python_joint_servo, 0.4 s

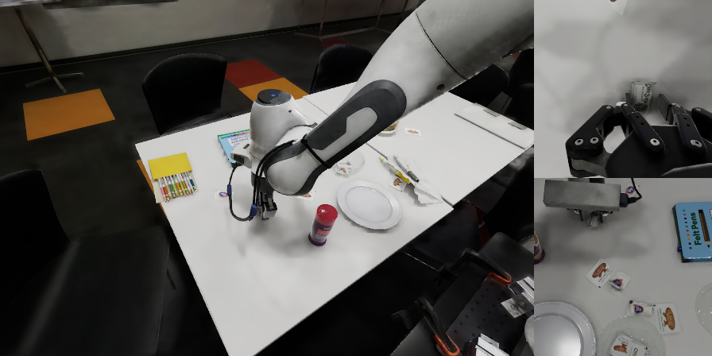R joints 15 49 7 -99 -8 147 -44, 604 240 11, -1 0 -100, -93 36 1, 45. Camera 256 527 601, 54 -45 -71, -58 -81 7
arm.servo_j([0.262, 0.850, 0.115, -1.729, -0.131, 2.561, -0.776])
arm.gripper.move(0.045)

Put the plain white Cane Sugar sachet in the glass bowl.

arm.servo_j([0.263, 0.876, 0.114, -1.705, -0.135, 2.567, -0.783])
arm.gripper.move(0.000)
